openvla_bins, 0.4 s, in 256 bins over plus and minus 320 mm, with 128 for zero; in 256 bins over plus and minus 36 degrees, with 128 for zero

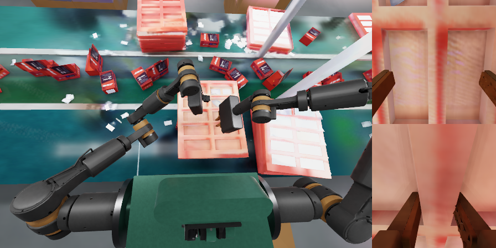R 159 -7 697, -30 30 91, 3 95 -30, 22. L 64 -90 678, 23 29 93, 2 95 -30, 68. Camera 857, 5 -31 -95

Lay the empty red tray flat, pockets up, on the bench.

128 128 128 128 128 128 0 129 131 136 128 128 128 176
